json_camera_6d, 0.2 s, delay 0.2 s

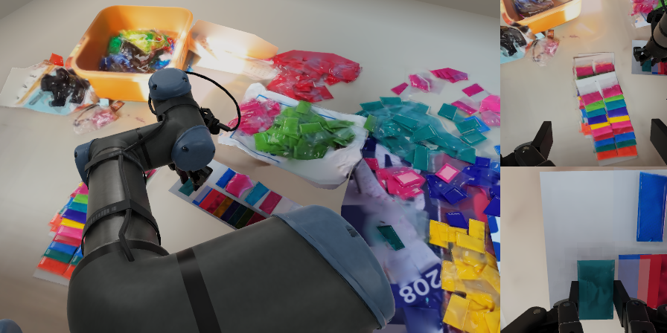R -148 39 904, 0 62 79, 84 42 -34, 33. L -423 -116 512, 19 17 97, 90 37 -24, 88. Camera 770, 0 -62 -79
{"right": {"position": [-0.148, 0.039, 0.904], "rotation": [0.541, -0.663, 0.517, 0.841, 0.424, -0.336], "gripper": 0.033}, "left": {"position": [-0.423, -0.116, 0.512], "rotation": [0.403, -0.912, 0.080, 0.895, 0.374, -0.242], "gripper": 0.088}}

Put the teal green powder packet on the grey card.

{"right": {"position": [-0.147, 0.046, 0.911], "rotation": [0.540, -0.663, 0.519, 0.842, 0.422, -0.337], "gripper": 0.050}, "left": {"position": [-0.423, -0.116, 0.512], "rotation": [0.403, -0.912, 0.080, 0.895, 0.374, -0.242], "gripper": 0.088}}
